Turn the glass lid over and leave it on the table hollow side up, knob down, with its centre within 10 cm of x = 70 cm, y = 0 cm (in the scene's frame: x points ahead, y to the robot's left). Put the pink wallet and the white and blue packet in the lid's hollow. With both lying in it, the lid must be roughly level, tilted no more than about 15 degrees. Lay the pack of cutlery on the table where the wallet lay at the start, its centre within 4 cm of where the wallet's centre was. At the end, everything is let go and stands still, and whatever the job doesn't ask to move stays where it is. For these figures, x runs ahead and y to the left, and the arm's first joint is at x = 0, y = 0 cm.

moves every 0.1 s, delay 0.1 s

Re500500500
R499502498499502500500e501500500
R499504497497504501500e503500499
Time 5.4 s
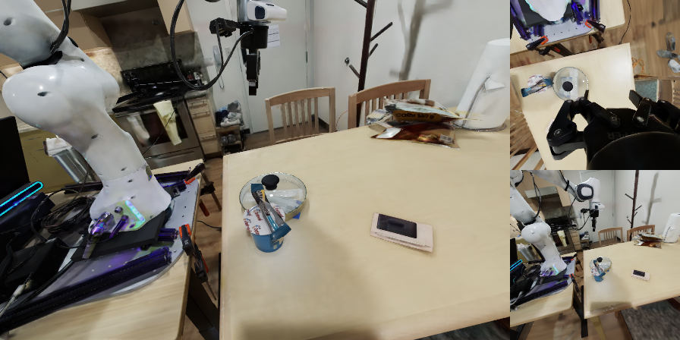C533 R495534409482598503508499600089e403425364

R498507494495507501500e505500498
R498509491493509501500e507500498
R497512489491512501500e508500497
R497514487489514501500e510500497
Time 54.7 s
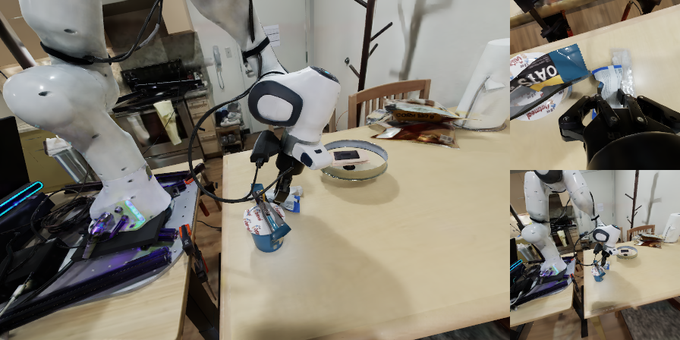C533 R501599361463592507517499599041e454442367

R533449506497501500490
R540444507495502500490
R544444509494502500490
R545456512494502501490
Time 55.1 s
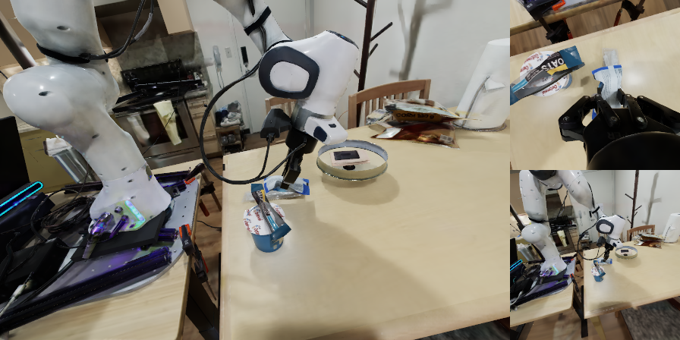C533 R511583364463593508518499598041e450439366

R544467513494502501490
R540480512494502501490
R541491513493501502490
R545499514493501502490
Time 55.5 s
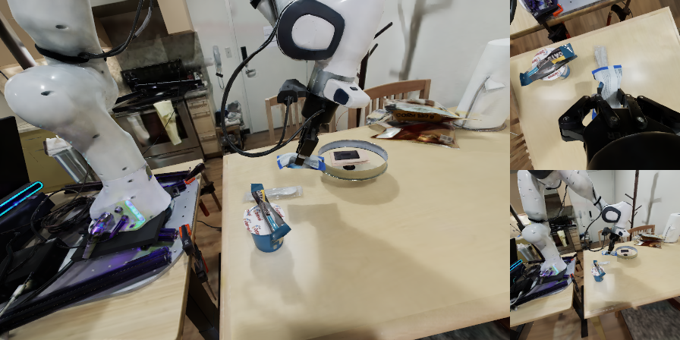C533 R522570368464593507520500598041e449439367

R545505514493501502490
R548510517493501502490
R550512519494501503490
R551513521494501503490
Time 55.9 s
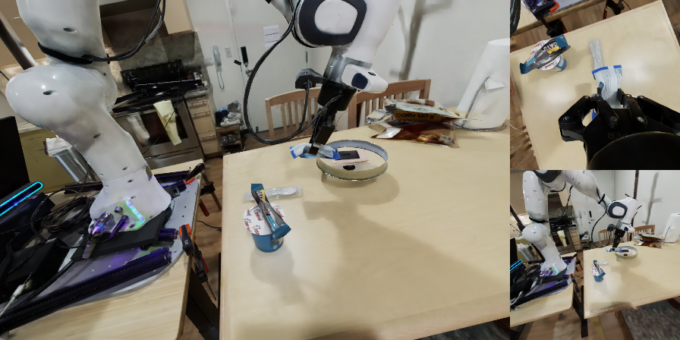C533 R533568373464593505520503598041e455444370

R554513523494502502490
R555514524494502502490
R554514525495502502490
R554514526495502502490
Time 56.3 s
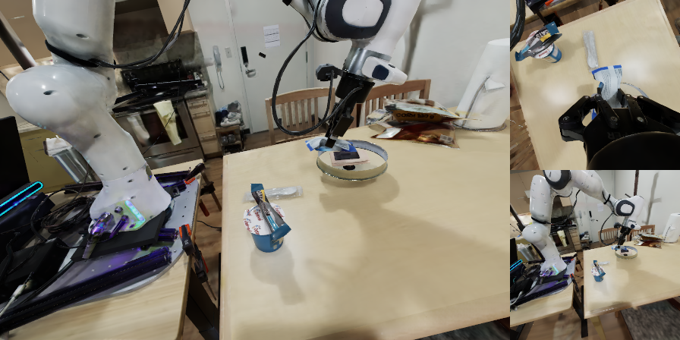C533 R546568378463593502521506598041e464452373

R555515527496502501490
R554516528496502501490
R541524521497501501490
R528532514497501501490
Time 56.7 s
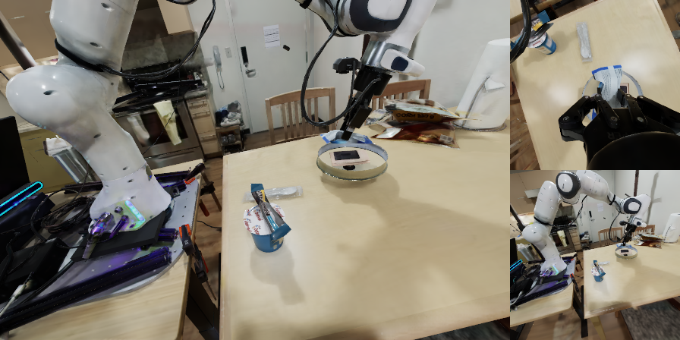C533 R559567384462593500521509597041e471462375

R516539506
R509541501
R507533501
R508530499
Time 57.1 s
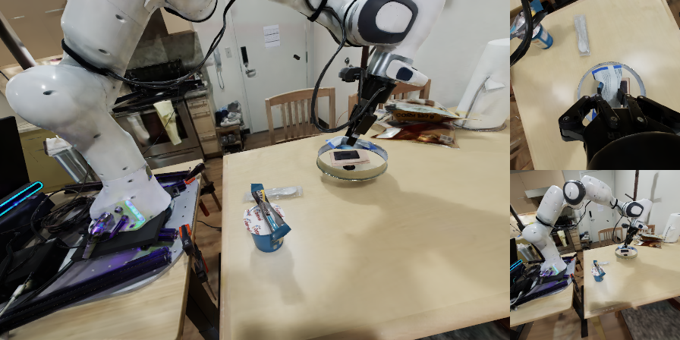C533 R560575383460592499521511597040e475469375

R508528499
R508527499
R508525500
R507525501
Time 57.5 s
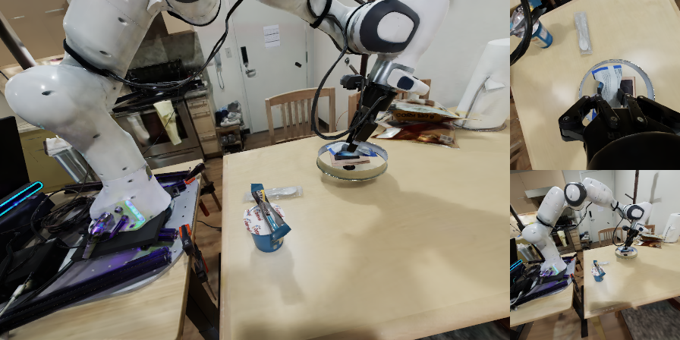C533 R560578381460592499522511597040e476471375

R506525502
R506525502
R505525502
R505525502
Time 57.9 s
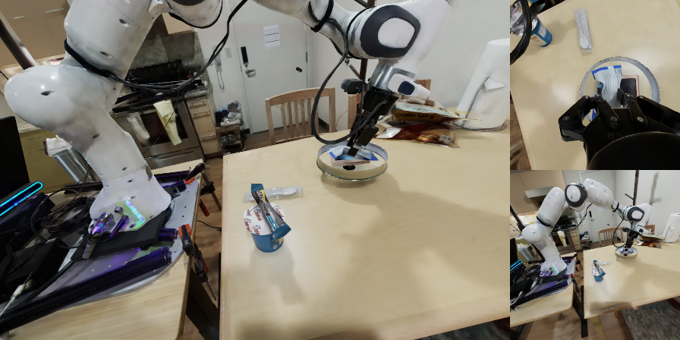C533 R561580380460592499523511597040e477472375

R504525502
R504522503
R504520504
R504518505
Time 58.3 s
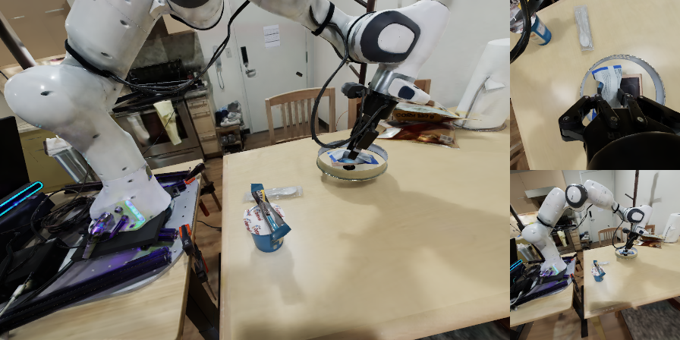C533 R561582379460592499523511597040e477473374

R505517506
R504517506
R503515505
R502511504
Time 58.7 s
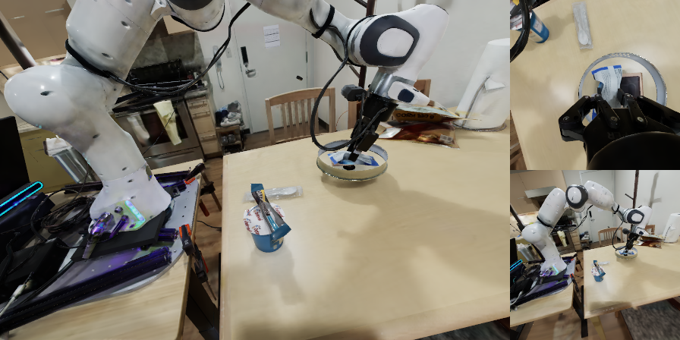C533 R561585380461592499523510597040e478474374

R502505503
R501502503
R501502503
R501502502
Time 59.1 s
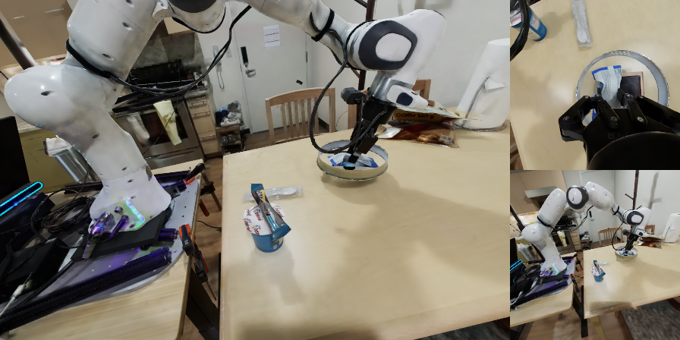C533 R561586380462592499522510597040e478475375

R501502501
R501502500
R501502499
hold
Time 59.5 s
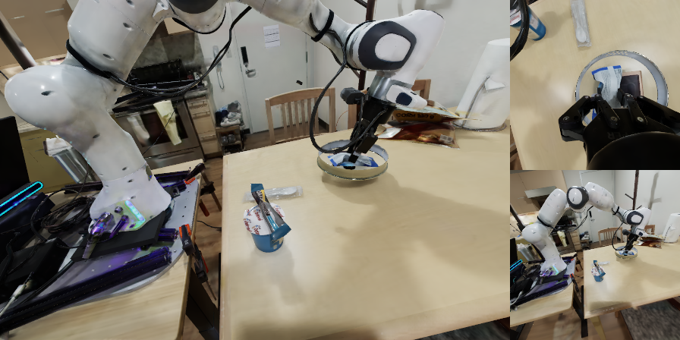C533 R562586381462592499522510597040e478475375

hold
hold
R499500498
hold
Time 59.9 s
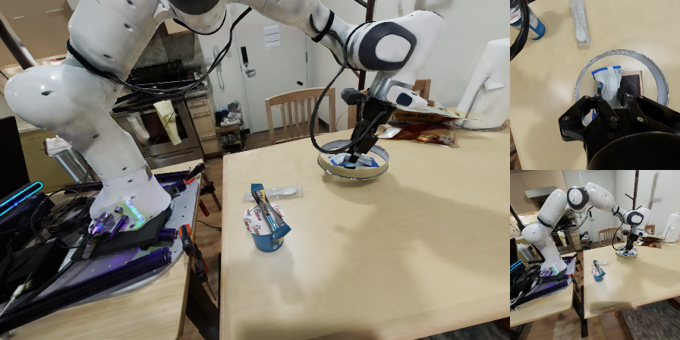C533 R562586381462592499522510597040e478475375

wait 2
R499500499500500501518
R499500499500500501518
R499500499500500501518
R500498499500500500510
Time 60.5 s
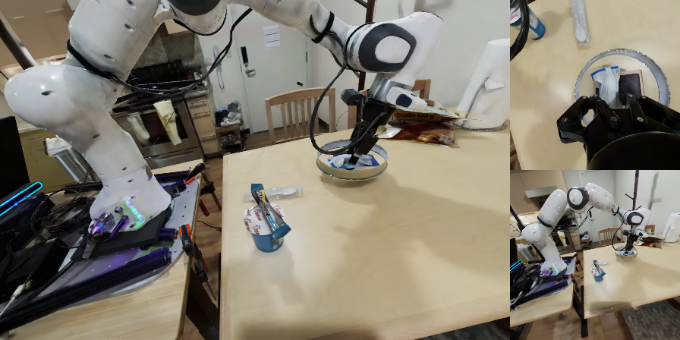C533 R561588380461592499522511597057e478476375

R502494500
R502491500
R501492501
R499494501
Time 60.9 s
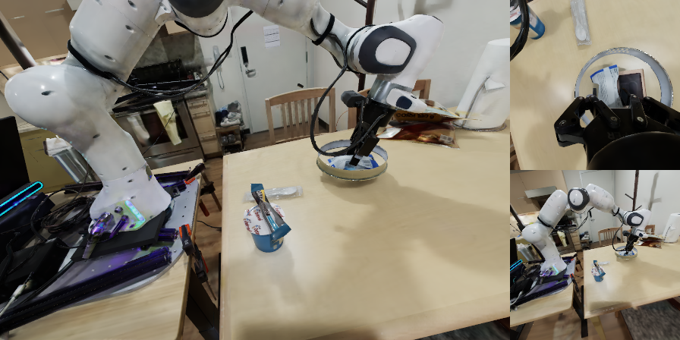C533 R562588380462592498522511597058e478476375

R497495500
R496496500
R496497500
R496487500
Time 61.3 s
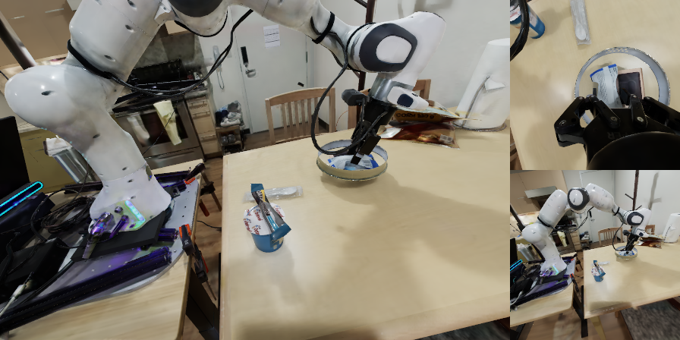C533 R563587380462593499522511597058e478476375

R497477500
R498462499
R499451498
R485464495500499499500
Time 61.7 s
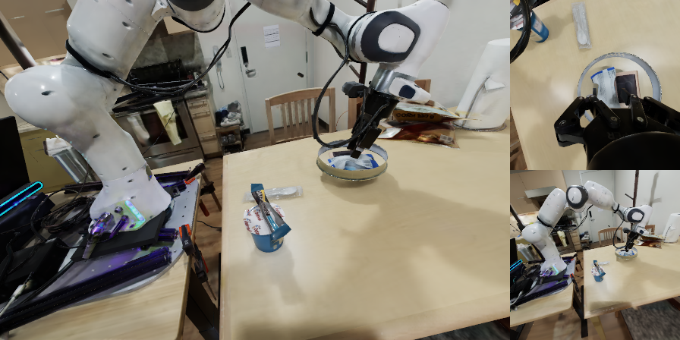C533 R562578381461592499522510597058e476472375

R471483493500498497500
R456501490500497496500
R461509491500497496500
R456510490500496495507
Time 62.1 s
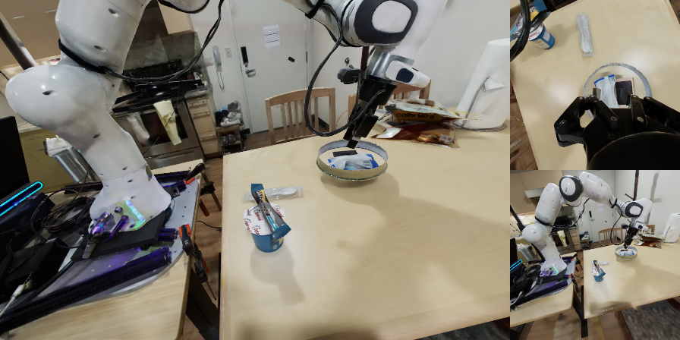C533 R555574379463593501522508597058e471462374

R454509490500495494507
R450509488500495493506
R459505490499496494500
R457504490500496493500
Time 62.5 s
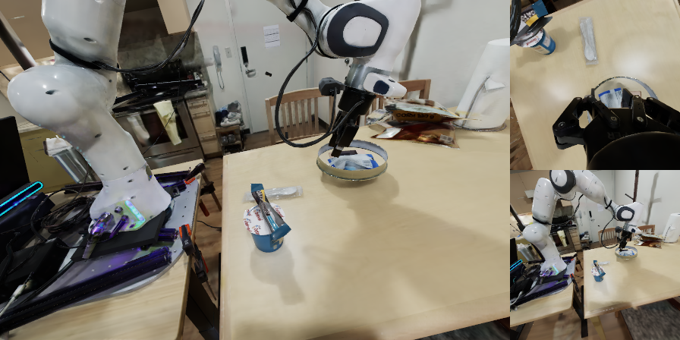C533 R544577377466594501520506598065e463452374

R456504490500495493500
R452506489500494492500
R462504490499495493500
R461503491500495493507
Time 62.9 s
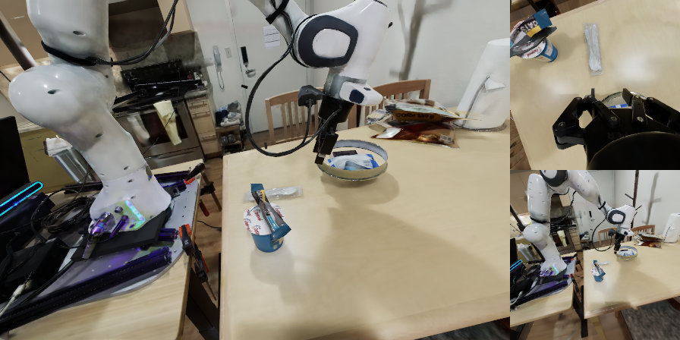C533 R532580375470595502517503598065e456444372

R460503491500495492507
R458504490500495492505
R464503491500495493500
R468501492500495493500
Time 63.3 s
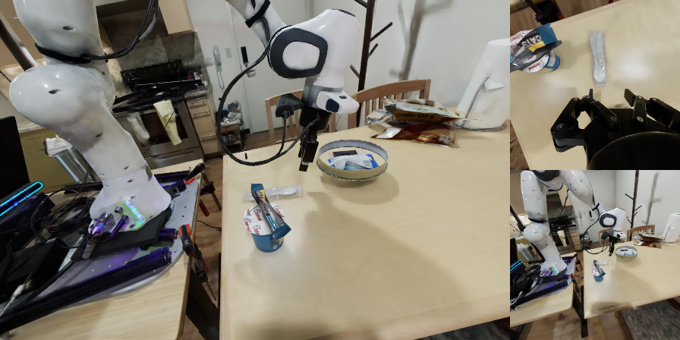C533 R520582373474597502515501599072e448439370

R474500493499496494500
R478499493499496494500
R482499494499496494500
R487499495499496494500
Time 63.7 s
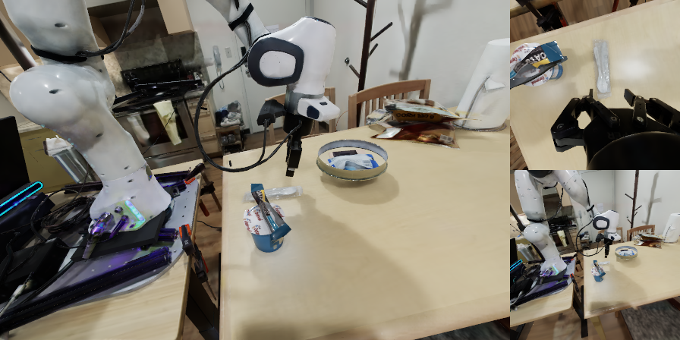C533 R512583371477597502513500599072e443435369

R490498496499496495500
R492498496499497495500
R494498496499497495500
R495498496499497495500
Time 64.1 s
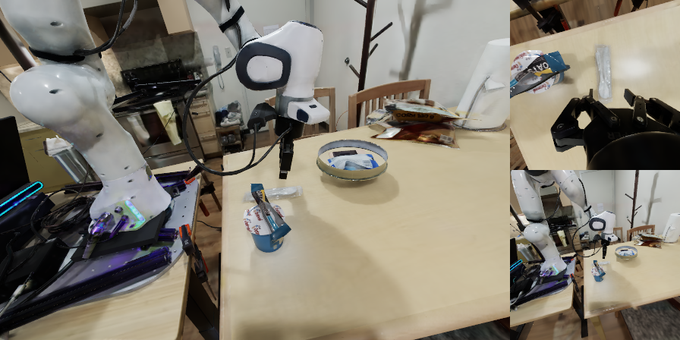C533 R508584371479598503512500599072e440433368

R495498496500497495500
R498497497499497496500
R501497498499497496500
R504496498499497496500
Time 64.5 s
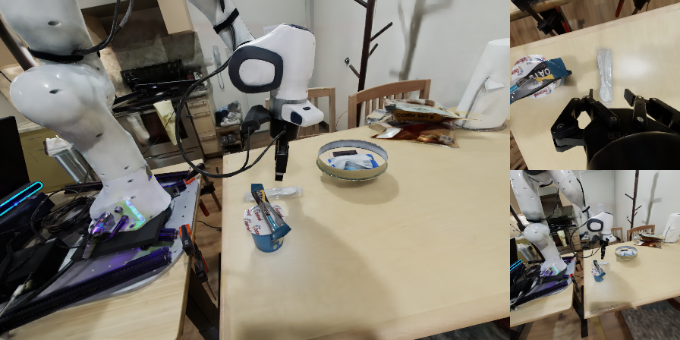C533 R505584370480598503511500599072e439433367

R505496498499497496500
R505496498499497497500
R506497498499498497500
R505497499499498497500
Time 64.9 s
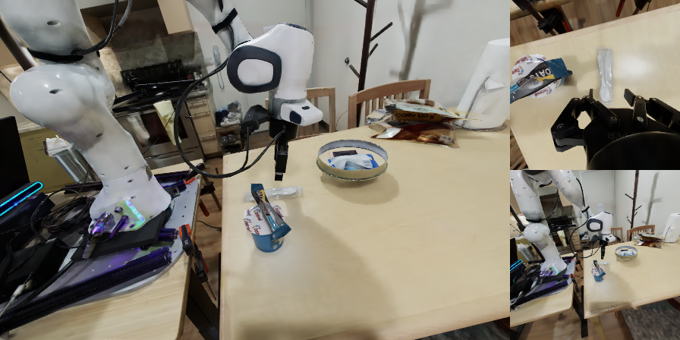C533 R506584370481598502510500600072e438432367

R503498499
hold
hold
hold
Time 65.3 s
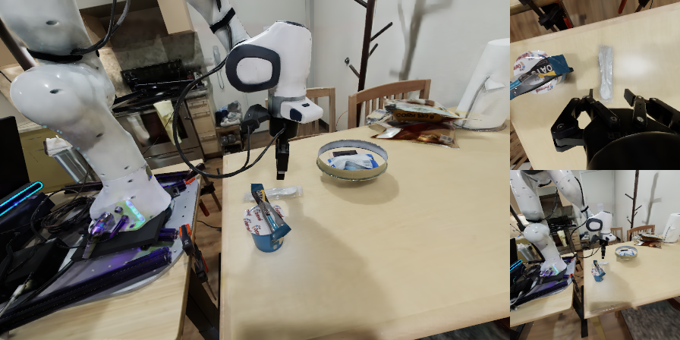C533 R506583370483599501508500600072e438432367

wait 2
R495515502
R490529504500499501500
R489530504
R490536506500498501500
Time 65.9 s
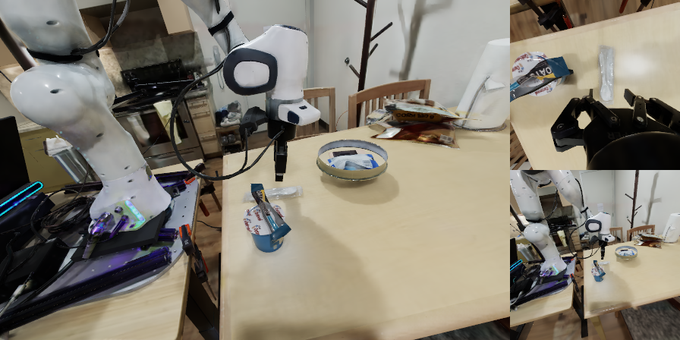C533 R504587370483599501508501600072e439433367

R493537507
R494536507
R496529506501499501500
R498526505
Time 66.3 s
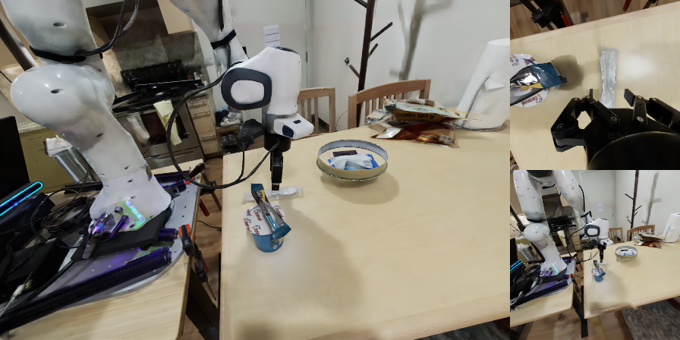C533 R501595371483599499506502600072e443435370

R499523504
R500522504
R500521504
R501520503
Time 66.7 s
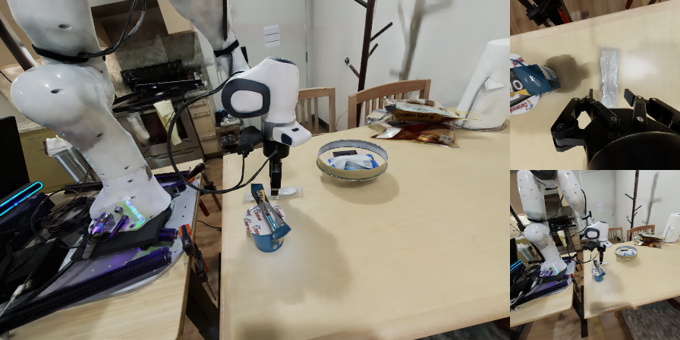C533 R500599371484599499505502600072e447437371

R502516503
R502516503
R503516503
R503517503
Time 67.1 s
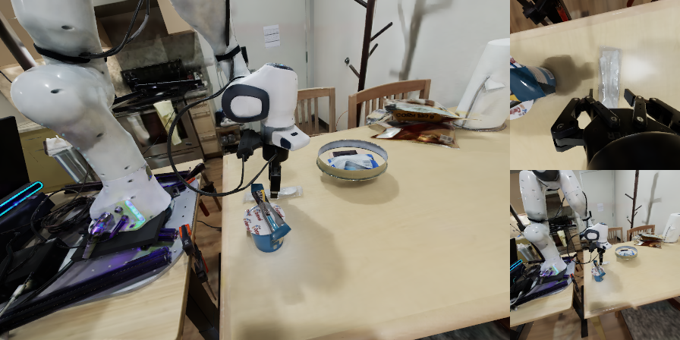C533 R500601371484599499505502600072e449439372

R503515502
R504513502
R505511503
R505509503
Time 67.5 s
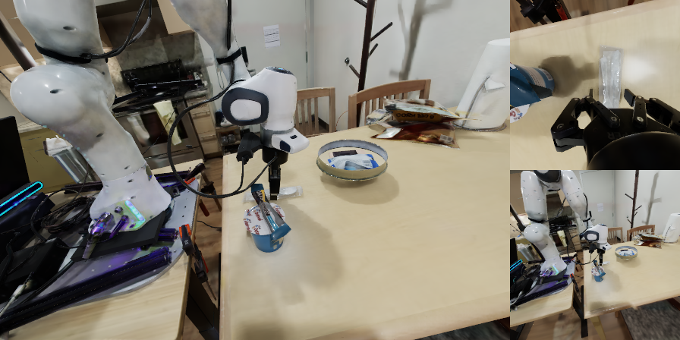C533 R499603371484599499505502600072e450440372

R505509503
R505509503
R504508502
R503507501
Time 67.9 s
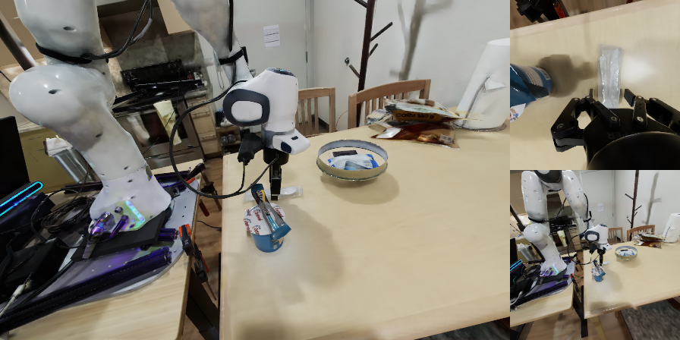C533 R500604371483599500505501600072e451441372

R501504501
hold
hold
R499498501
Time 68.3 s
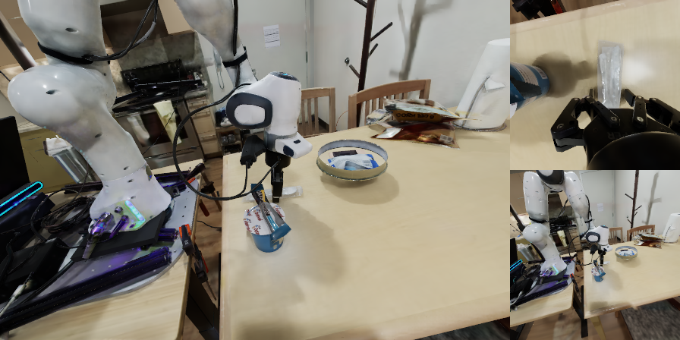C533 R501605372482598501506500600072e453442372

R499497500
R499497500
R499498500
R499498500
R499498500
R499498500
R499498500
R499496500
R499495500
R499496500500500500460
R498496500500500500460
R497497499500500501460
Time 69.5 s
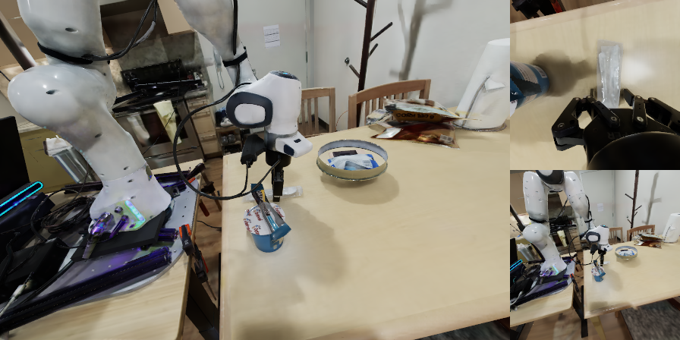C533 R501605372483599501506500600059e453442372

R497498499500500501470
R496496499500500501478
R495497499500500501478
R495497499500500501478
R495497499
R495497499
R495497499
R496497499
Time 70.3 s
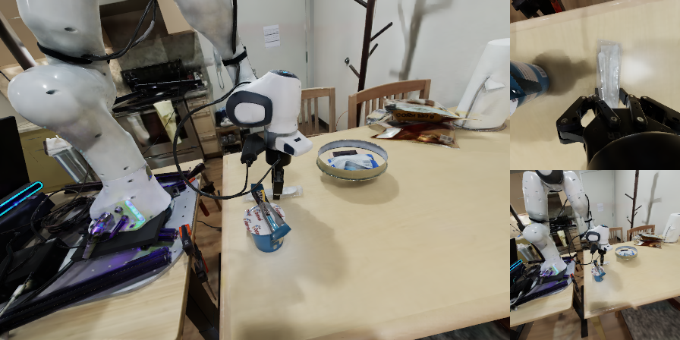C533 R501604372483599501506500600050e452441372

R503480498500502501490
R509464496500503501490
R522463489500505501490
R533468482499506500490
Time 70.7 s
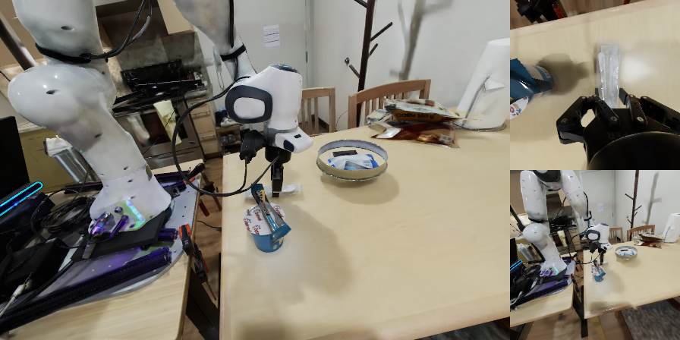C533 R502598371483598503507499600050e449439370

R533480482499506500490
R536493478498506501490
R538501474498506501490
R542506471497506502490
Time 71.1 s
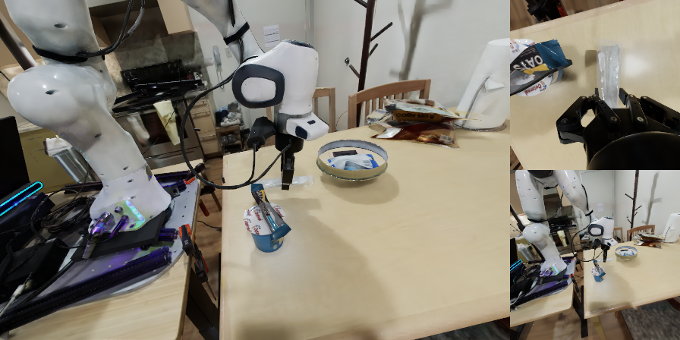C533 R512591366484599505513497599050e447437368

R546510468497506502490
R548513468497505502490
R549514468497505502490
R549515469498505503490
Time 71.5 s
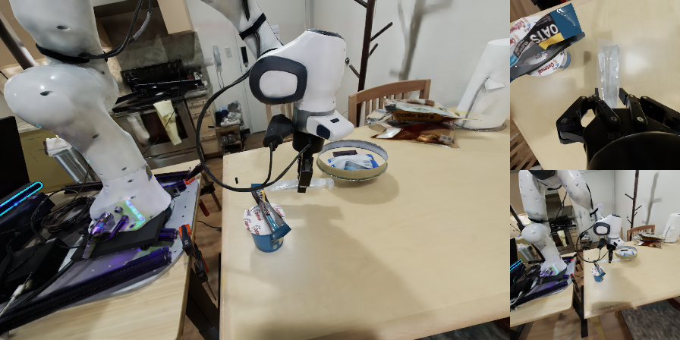C533 R523589357485599505520498598050e451440366

R549515469498505503490
R549515469499505502490
R550515470499505502490
R550516470499505502490
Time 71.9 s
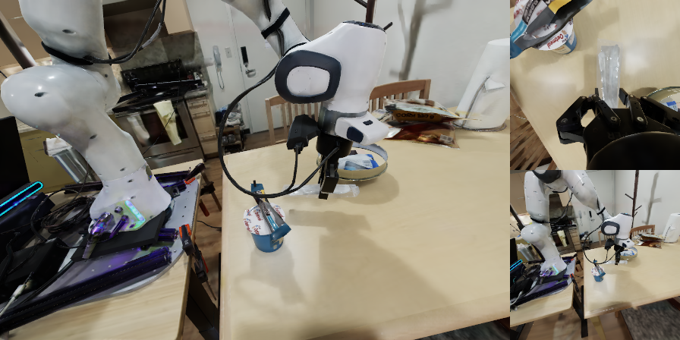C533 R535589348485599505525499597050e458445364

R550516471499504502490
R550517471499504502490
R550517472499505502490
R550518472499505502490
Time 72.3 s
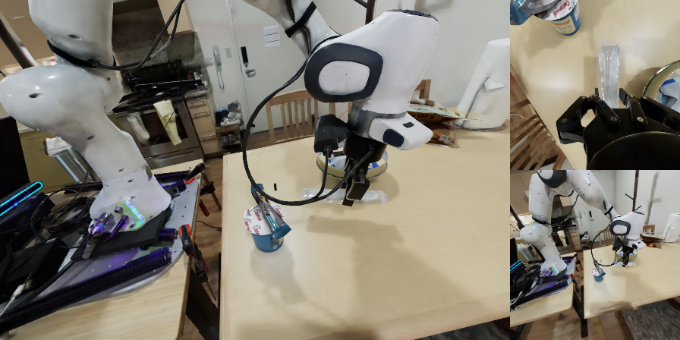C533 R547589340485599506530499595050e465452361

R550518471499505502490
R551519471499506502490
R551519472499506502490
R539520480499505502490
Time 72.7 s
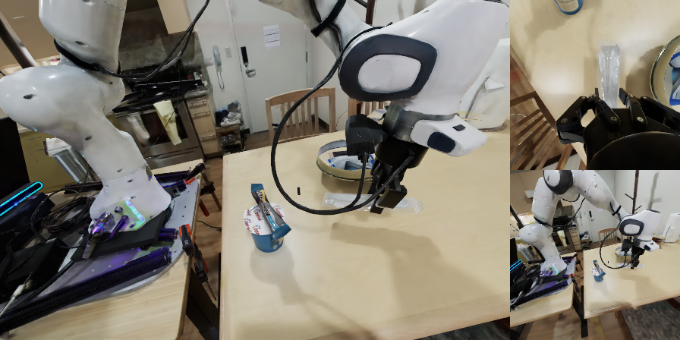C533 R559588331485599507534499594050e471460358

R535526483499505502490
R530531487499504502490
R529533488499504502490
R526532490499504502490
